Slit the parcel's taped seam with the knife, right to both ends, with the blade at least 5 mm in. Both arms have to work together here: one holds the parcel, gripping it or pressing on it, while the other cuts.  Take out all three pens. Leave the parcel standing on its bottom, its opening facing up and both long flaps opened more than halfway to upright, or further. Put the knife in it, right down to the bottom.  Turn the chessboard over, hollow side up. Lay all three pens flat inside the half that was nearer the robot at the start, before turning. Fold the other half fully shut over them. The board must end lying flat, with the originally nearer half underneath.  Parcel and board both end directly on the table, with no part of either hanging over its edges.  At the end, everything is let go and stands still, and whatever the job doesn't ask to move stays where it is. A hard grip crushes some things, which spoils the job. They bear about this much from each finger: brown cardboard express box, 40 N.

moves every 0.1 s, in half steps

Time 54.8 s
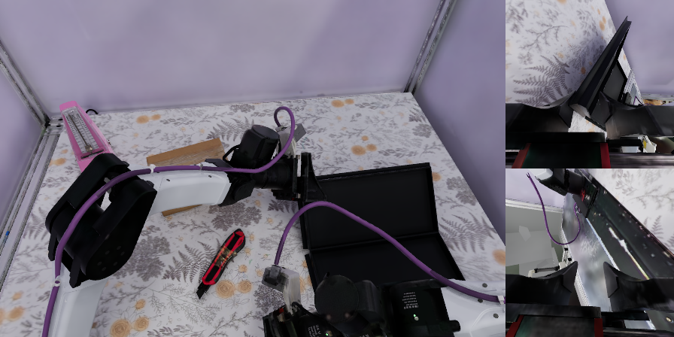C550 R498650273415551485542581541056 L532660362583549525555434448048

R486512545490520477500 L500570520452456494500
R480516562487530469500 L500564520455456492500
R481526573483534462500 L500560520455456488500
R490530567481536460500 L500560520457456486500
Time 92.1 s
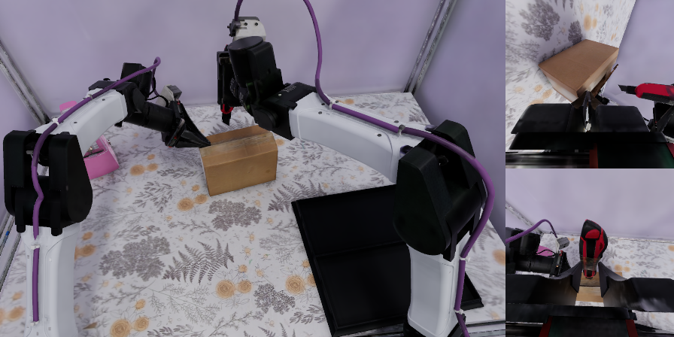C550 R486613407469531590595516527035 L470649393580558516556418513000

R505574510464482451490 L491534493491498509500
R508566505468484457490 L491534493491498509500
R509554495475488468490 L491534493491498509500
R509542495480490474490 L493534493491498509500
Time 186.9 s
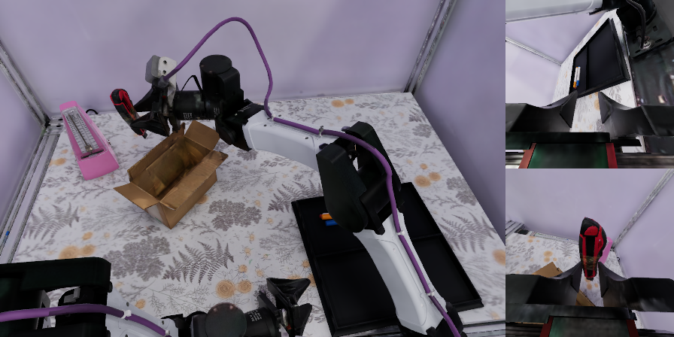C550 R436614384400498499500471596034 L523655306591519537509577436044

R485542509485508485490
R504514496482506480490
R515482491478506478490
R521474488470506473490
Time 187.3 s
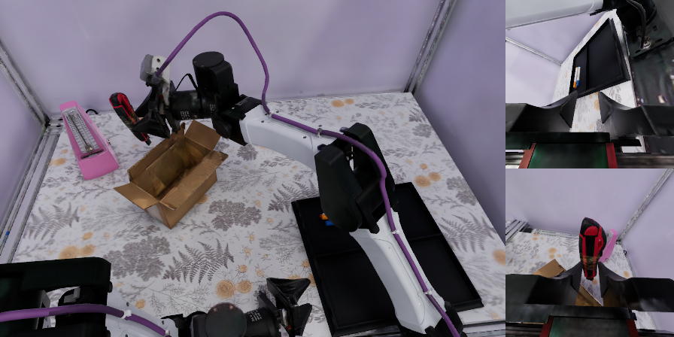C550 R435617384400508500498481598034 L523655306591519537509577436044

R526474484468506471490
R530498481463508467490
R532516483459508462490
R536536483457510460490
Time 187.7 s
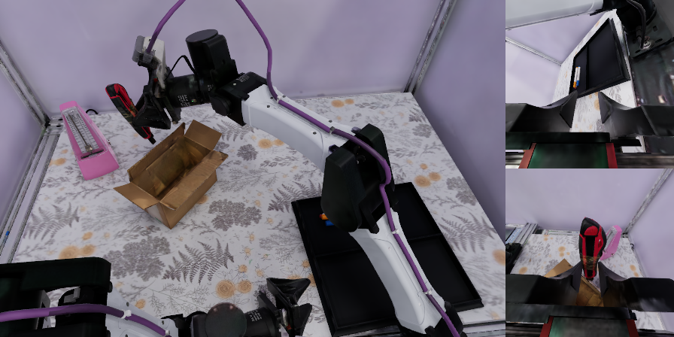C550 R438611382402519498497493600034 L523655306591519537509577436044

R535554485455512460490
R531568489461512464490
R529576493465512469490
R524566496472512475490
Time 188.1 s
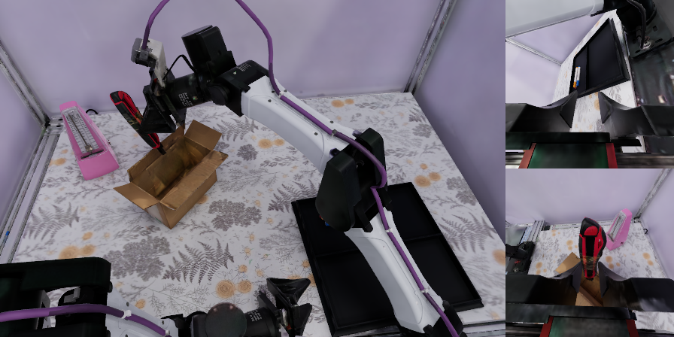C550 R441616380405531497499509600034 L523655306591519537509577436044

R520550498480512482490
R518542500483510484490
R518540500485510485490
R518528500487510487490
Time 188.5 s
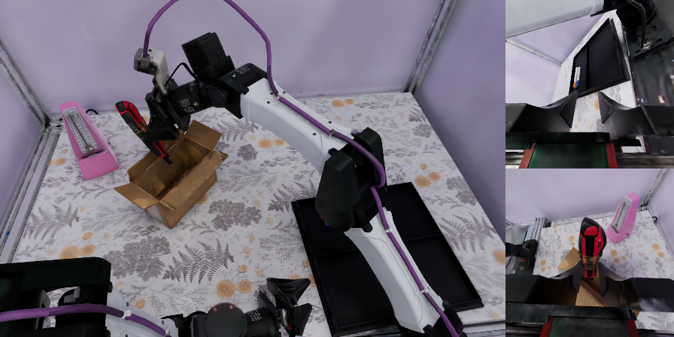C550 R442621379407537496502515599034 L523655306591519537509577436044

R518528500487510489490
R516524499489510489490
R516522501491508491490
R514506503497508494490
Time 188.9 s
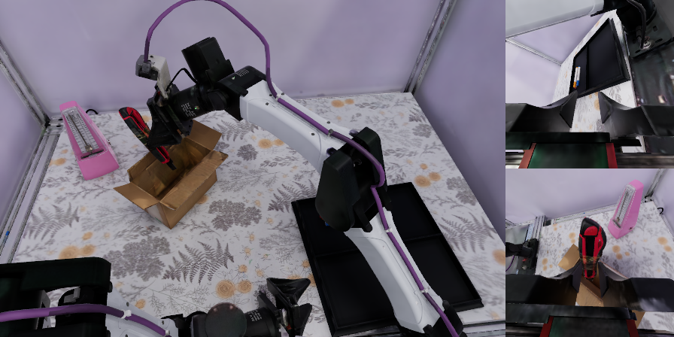C550 R443625378408540496504519598034 L523655306591519537509577436044

R512500503498506496490
R512500503498506496490
R512500503498506496490
R510498501498506498490
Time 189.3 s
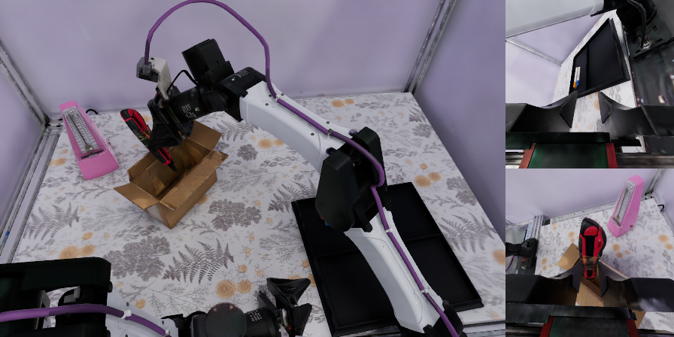C550 R443627379409541497506520598034 L523655306591519537509577436044

R508490501
R504480500
R500468502506500505490
R498470500506500505490
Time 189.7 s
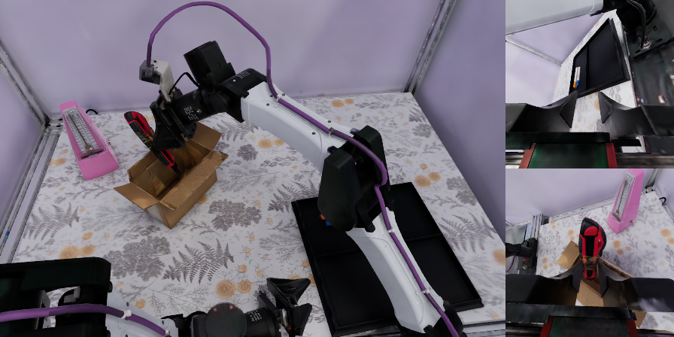C550 R444627379410543498508522597034 L523655306591519537509577436044

R498478500504498504490
R498486500
R498492500
hold
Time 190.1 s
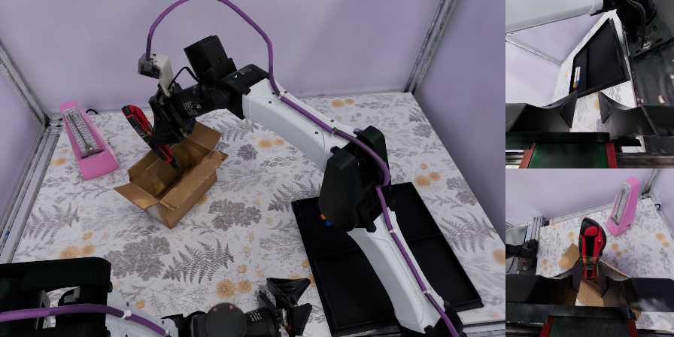C550 R444624379409541499508520598034 L523655306591519537509577436044

R498506498
R500508498
R500508498
R500510498
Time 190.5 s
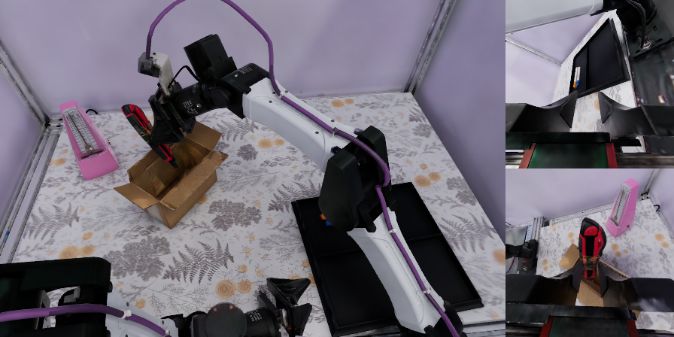C550 R444624379409541499507520598034 L523655306591519537509577436044

R498510498
R498510498
R498510498
R498510500
R498510500
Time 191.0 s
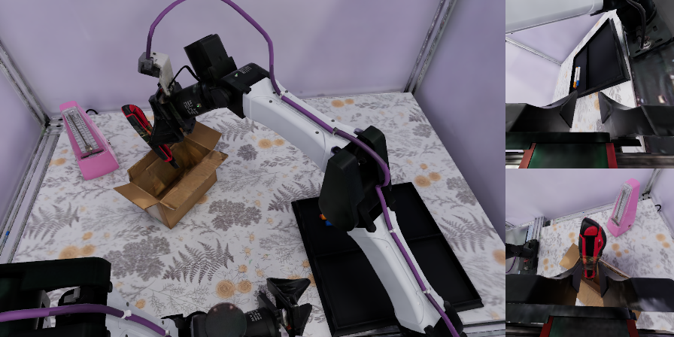C550 R444624379409541498507520598034 L523655306591519537509577436044

R498510502
R495520510503516494490
R490530517505530490490
R486540525507542487490
R481526530509550487490
R473492530515546493490
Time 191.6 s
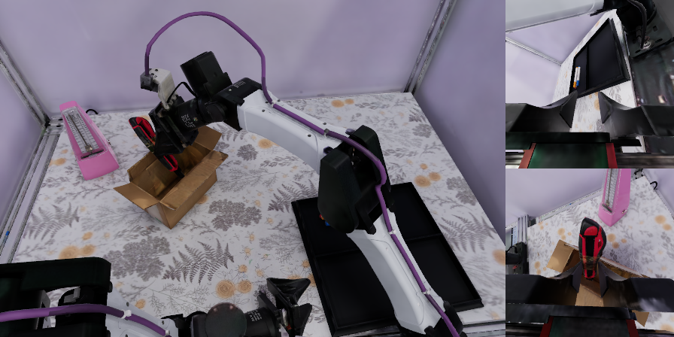C550 R444635382414550511523520595034 L523655306591519537509577436044

R471474534516542497490
R481482534514538497490
R487490537514534497490
R494508528512526499490
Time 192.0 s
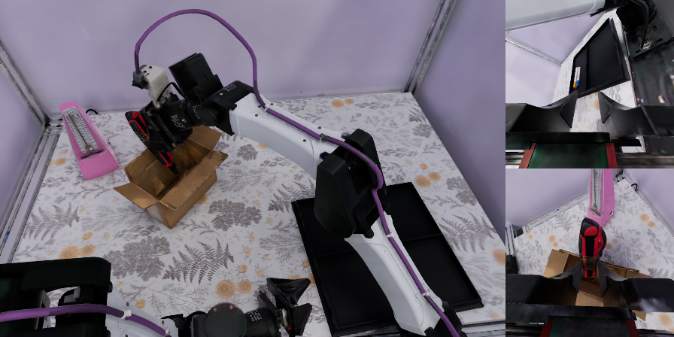C550 R442634385418551525537515592034 L523655306591519537509577436044

R498520518508518501490
R501528510506512501490
R502514504506510503490
R497488506510508505490
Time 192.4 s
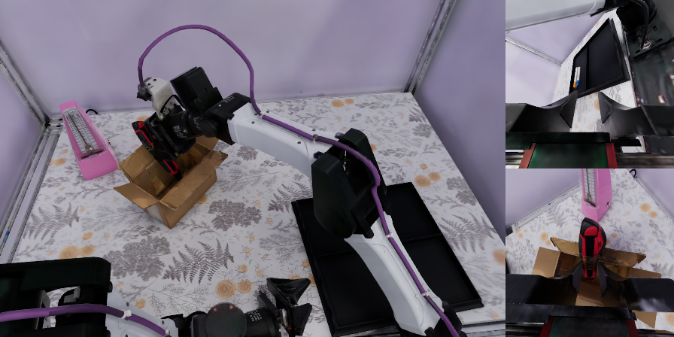C550 R443642386421554527541514590034 L523655306591519537509577436044

R495476506511508509490
R500472504511506509490
R502476502509506507490
R502476502509506507490
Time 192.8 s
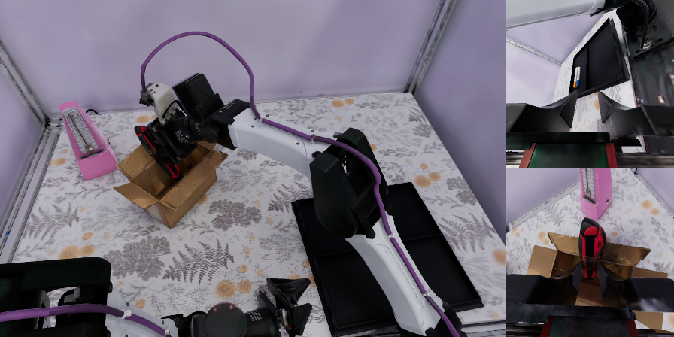C550 R444645385421554527541514590034 L523655306591519537509577436044

R498468502511506509490
R498464502511506507490
R498460504509506507490
R495454506509506507490
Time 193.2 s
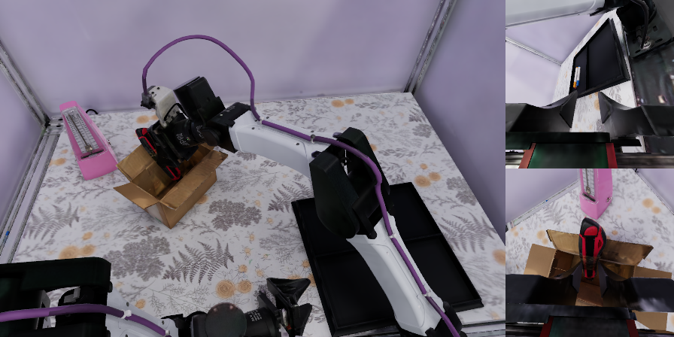C550 R444646385421554528541514590034 L523655306591519537509577436044

R495456506509506507490
R495456506509506507490
R496456504509504507490
R496466504507504507490
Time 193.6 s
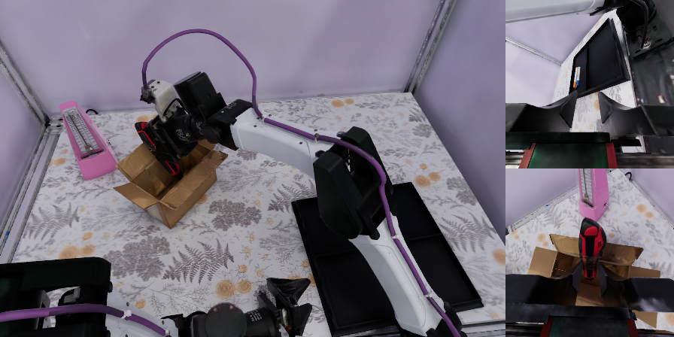C550 R444641386420551531543512590034 L523655306591519537509577436044

R498484502504502504490
R498508498
R500524496
R501526494496500496490
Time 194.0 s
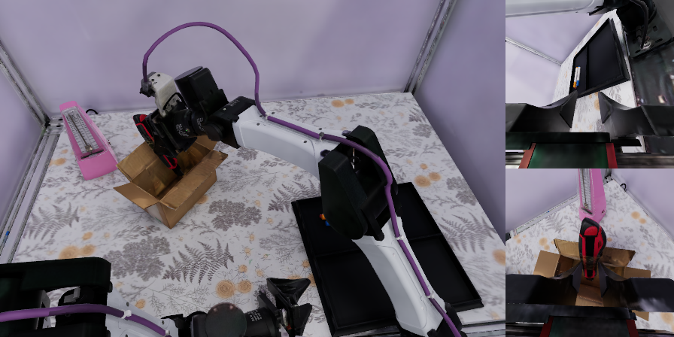C550 R444638387419548533543511589034 L523655306591519537509577436044

R498520496
R498518496
R498512498
R500510500
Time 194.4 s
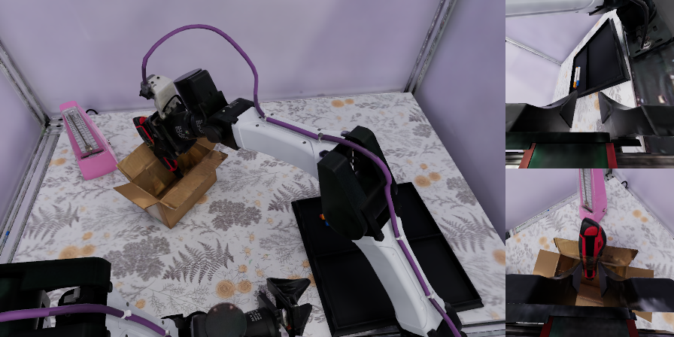C550 R444639386419549533543511589034 L523655306591519537509577436044

R500510500
R500510502
R500510502
R504522496
R511536491
R515544485
R513528487
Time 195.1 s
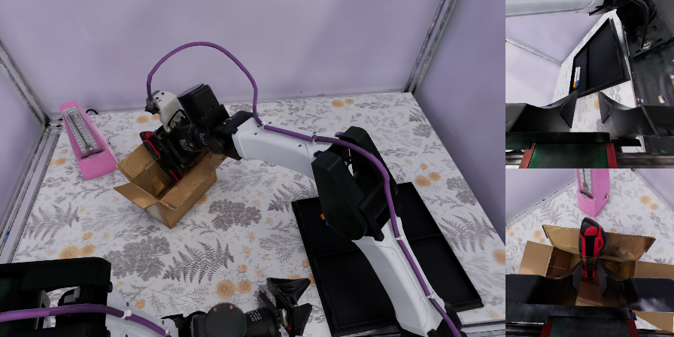C550 R446650384422554531544513589034 L523655306591519537509577436044

R507490493505500507490
R498460502509500511490
R500460500509500509490
R500464498507500509490
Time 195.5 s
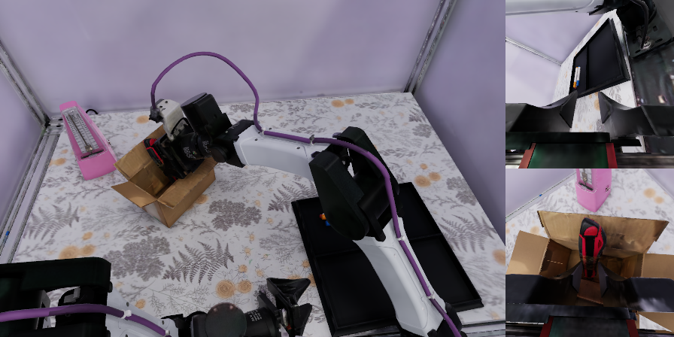C550 R447653383421553531544513589034 L523655306591519537509577436044

R502470496507500507490
R505474494505500507490
R507480495506500505490
R505482492
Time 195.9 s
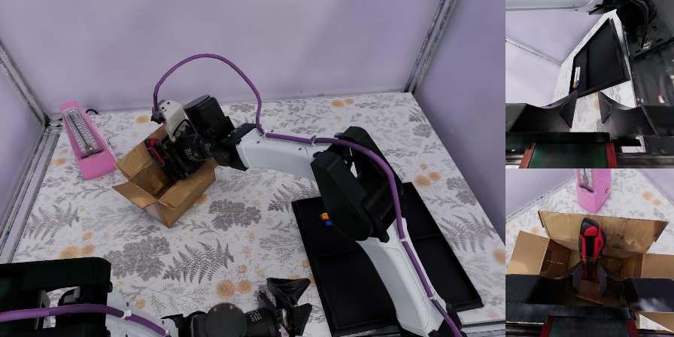C550 R447653383420551532544512589034 L523655306591519537509577436044

R505482494
R505482494
R505482494
R505484494
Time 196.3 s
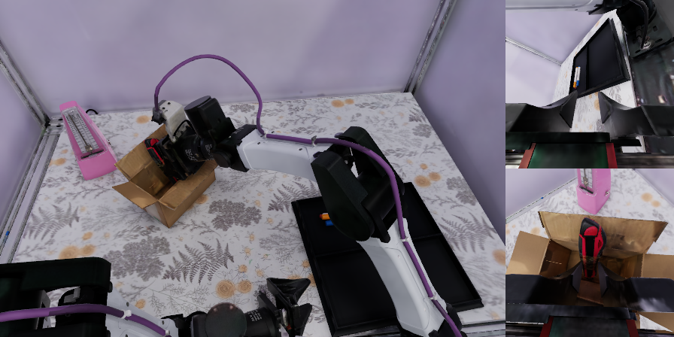C550 R447653383420550532544512589034 L523655306591519537509577436044

R505484494
R505482494
R502484496
R502486498
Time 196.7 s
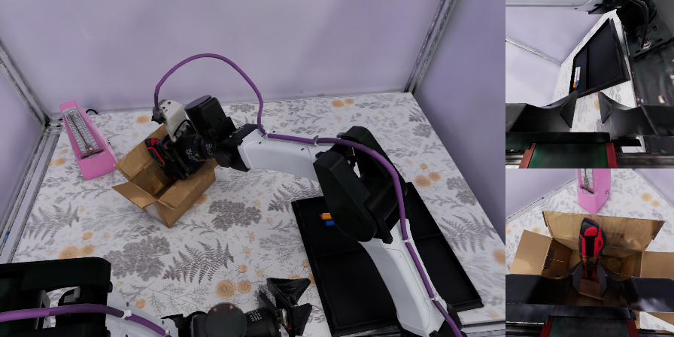C550 R448652382420550533544512589034 L523655306591519537509577436044

R500490500
R500496500
hold
hold
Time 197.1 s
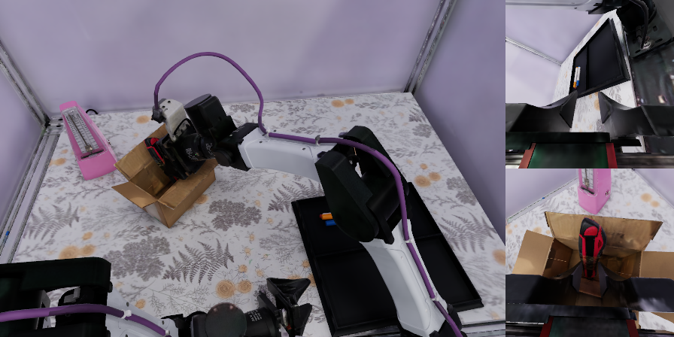C550 R448651382420551532544512589034 L523655306591519537509577436044

hold
R498498502500500502514
R500498502500500502510
R498498502500500502509
hold
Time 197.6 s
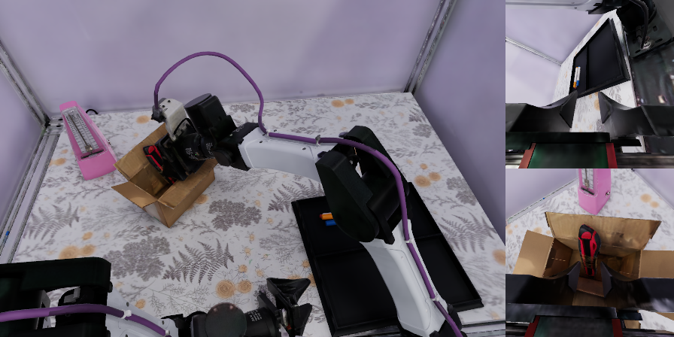C550 R448651382420550533544512589044 L523655306591519537509577436044

hold
hold
hold
hold
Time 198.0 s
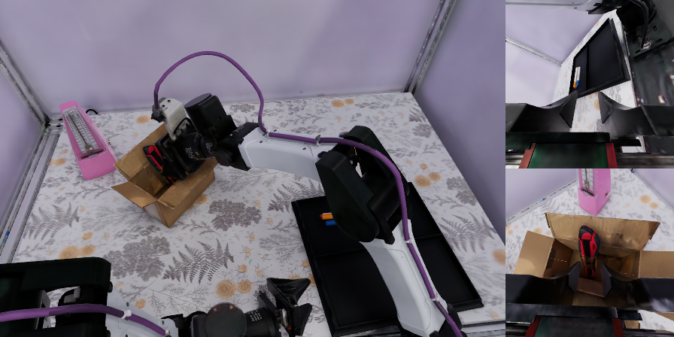C550 R448650382420550533544511589044 L523655306591519537509577436044

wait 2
R504482498
R508462497
R510442495
R513424493
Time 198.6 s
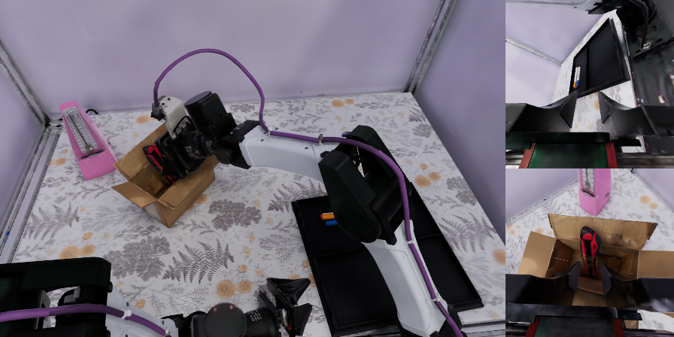C550 R448649382420550532543512589044 L523655306591519537509577436044

R519404492
R527400488
R540400483
R548400484496500496500
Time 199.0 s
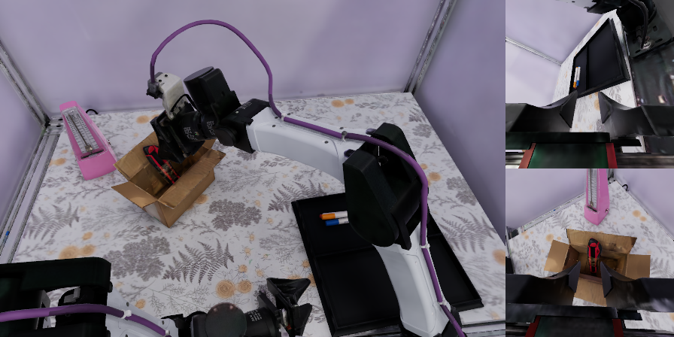C550 R450631380418547533542511590044 L523655306591519537509577436044

R571446488493508489500
R589492492487516485500
R605534493484522480500
R585556498484520480500
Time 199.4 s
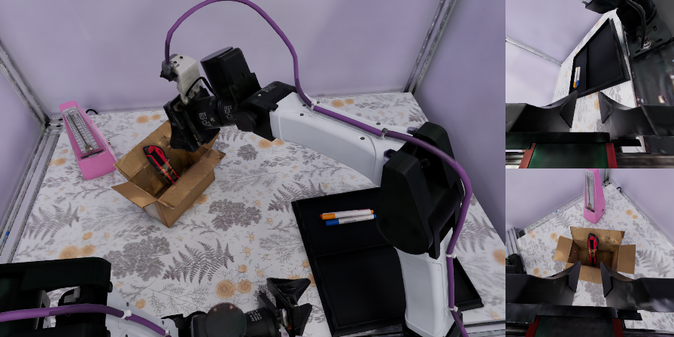C550 R460624378420549536546512588044 L523655306591519537509577436044

R582564499484522480500
R584560502484526482500
R599558499484530480500
R580538505489526487500
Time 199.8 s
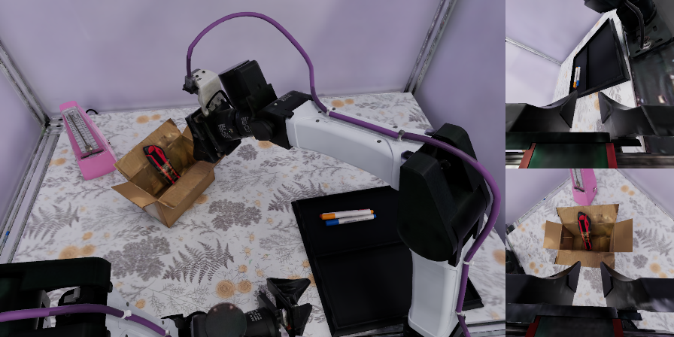C550 R471631376428557539555514582044 L523655306591519537509577436044

R582534505489526487500
R586542502487526485500
R600554499484530482500
R582546501487524485500
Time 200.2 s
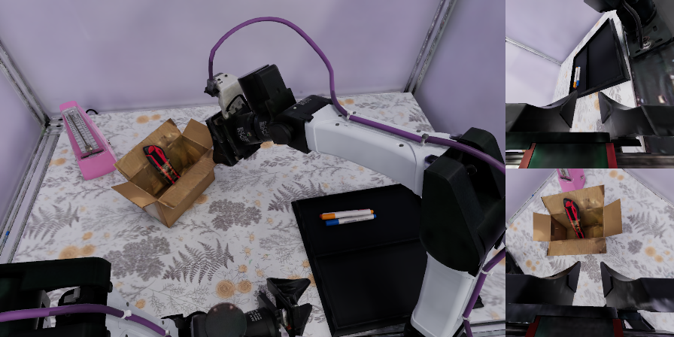C550 R482634376434561544564514576044 L523655306591519537509577436044

R584546502487526485500
R587548498485526483500
R601558495484530480500
R585548498485524483500
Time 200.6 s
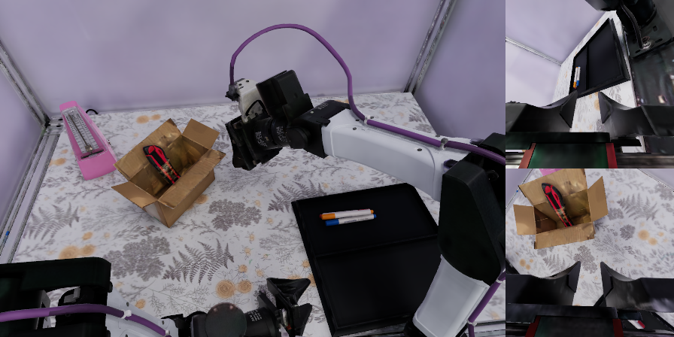C550 R493637376442565548572514568044 L523655306591519537509577436044

R587550496485526483500
R589552492484526482500
R603560489482530480500
R587552492484524482500
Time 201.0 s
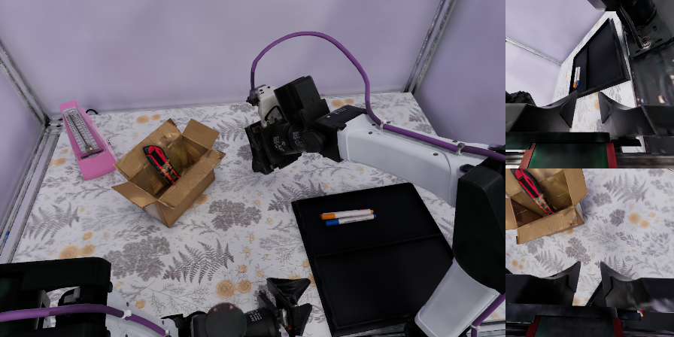C550 R504641375450570551579513560044 L523655306591519537509577436044

R587550492484526482500
R589552488484526482500
R606560483482530480500
R588552486484524482500
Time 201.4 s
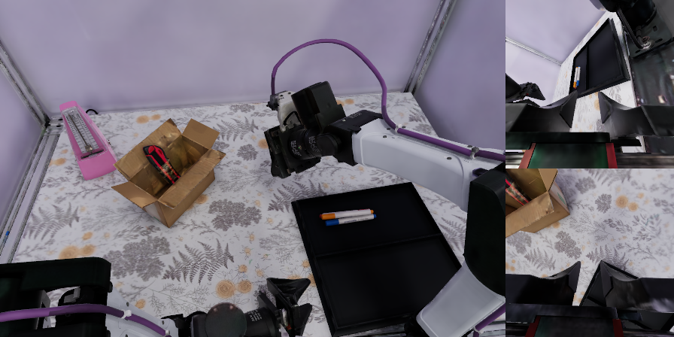C550 R515645375459574553585512551044 L523655306591519537509577436044

R590550486484524482500
R590550486482524482500
R606558481480528480500
R588552482482524482500
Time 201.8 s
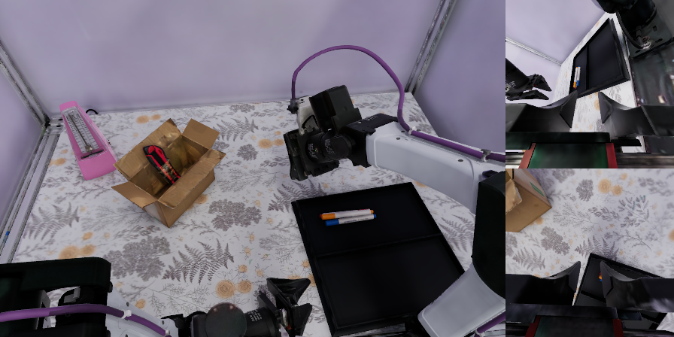C550 R526649375467578554591510541044 L523655306591519537509577436044

R588552480482524482500
R588552478482524482500
R600554477480528480500
R588550478482524482500
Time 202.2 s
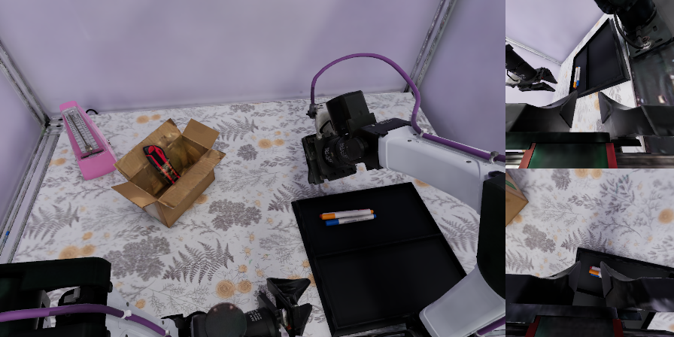C550 R535653374475581553594507533044 L523655306591519537509577436044

R576546477482520482500
R566542476483518484500
R564540476483516484500
R562540476483516486500
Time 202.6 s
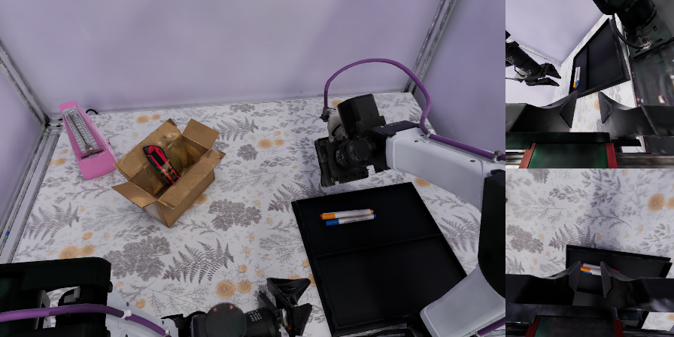C550 R544656374483583552597504524044 L523655306591519537509577436044

R554536475483514486500
R549534474485512487500
R545534474485510487500
R543534474485510489500
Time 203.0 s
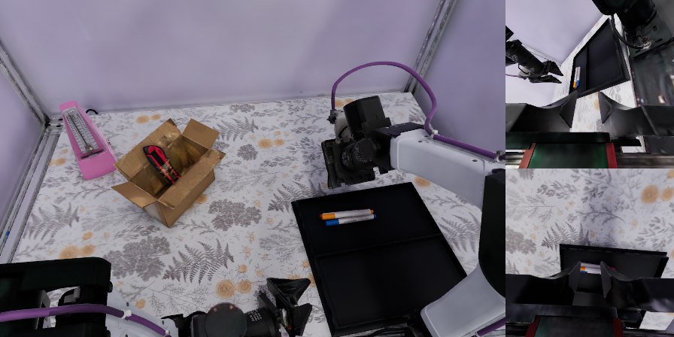C550 R548658374487585552598503520044 L523655306591519537509577436044

R542532476485510489500
R542532478485510489500
R536530477485508489500
R530530475485506489500
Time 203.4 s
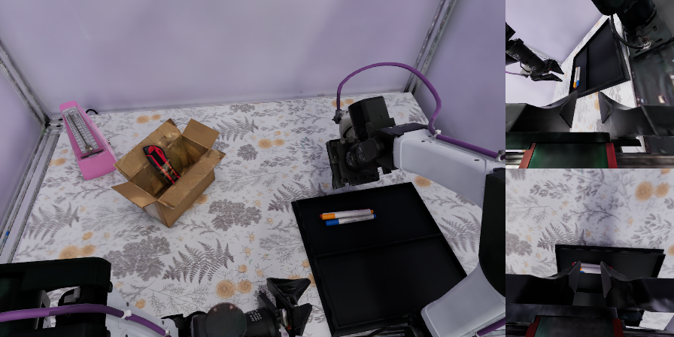C550 R550658374489585552598502518044 L523655306591519537509577436044

R526530474485504491500
R524530474485504491500
R524530474485504491500
R524530474485504491500
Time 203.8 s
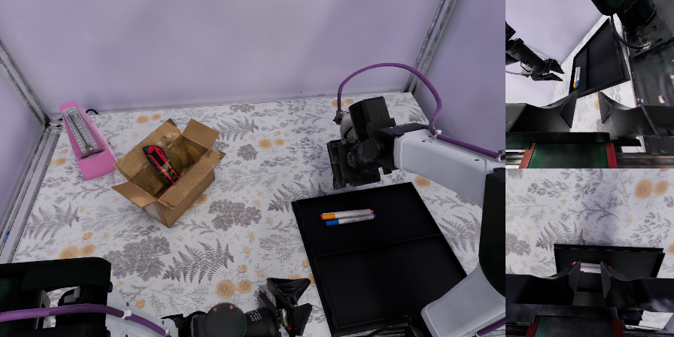C550 R551658373490585551599502517044 L523655306591519537509577436044

R522528476487504491500
R516522483491502493500
R509514491494500495500
R502510498
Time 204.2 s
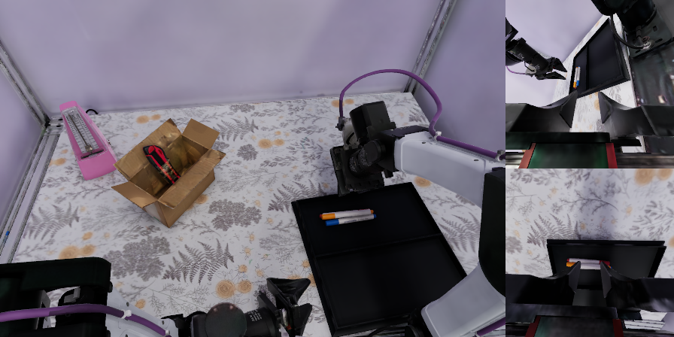C550 R554661370493588547599499515044 L523655306591519537509577436044

R500506500
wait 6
R498498504
R498498504
R498498504
R498498504
R498522500490506499500
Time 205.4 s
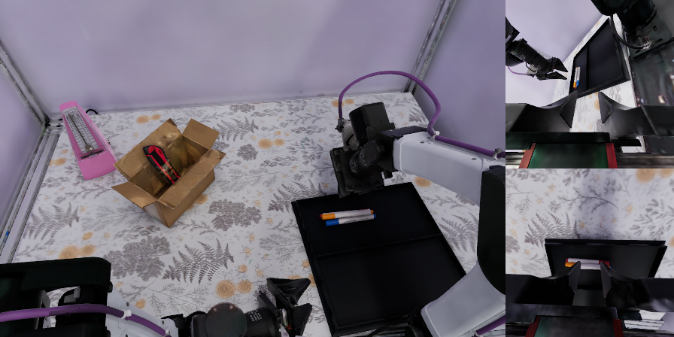C550 R554662370494589546599499516044 L523655306591519537509577436044

R496544496480512498500
R497556492476514498500
R497548490478514498500
R496518496488510499500
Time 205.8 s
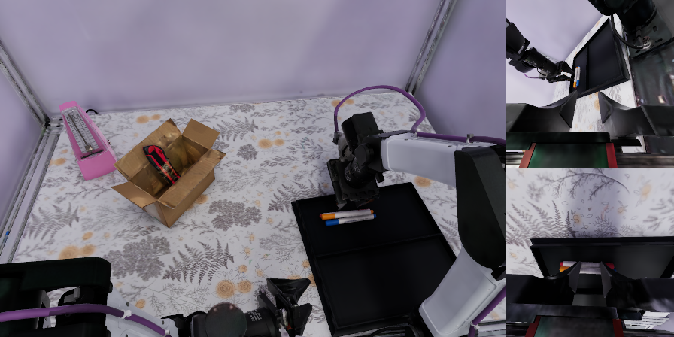C550 R554672368497594535599498512044 L523655306591519537509577436044

R496496504496508500500
R498488496500506500500
R499486486
R503488472
